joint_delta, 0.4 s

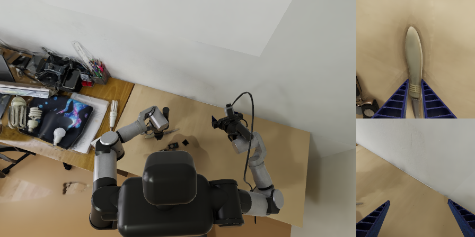R joints 1 -48 -12 -128 -50 60 -84, 440 -312 197, 79 22 -58, 27 -96 0, 103. L joints -71 24 -68 -67 66 83 -66, 398 58 14, -2 11 -99, 99 12 0, 24. Camera 14 -45 1299, 35 -2 -94, -6 -100 0

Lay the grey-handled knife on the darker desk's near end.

L488518511461511527483485
